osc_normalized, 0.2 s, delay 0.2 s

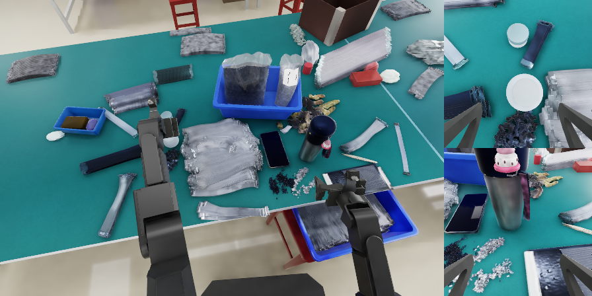R 552 -220 90, 91 2 -41, 2 -100 0, 99. L 788 359 115, 56 6 -82, 10 -99 0, 88. Base. Camera 261 135 795, 53 0 -85, -7 -100 -4

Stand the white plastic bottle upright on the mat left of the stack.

[0.000, 0.000, 0.000, 0.000, 0.000, 0.000, -0.98, 0.016, 0.006, -0.013, 0.006, -0.021, 0.003, -0.76, 0.000, 0.000, 0.000]
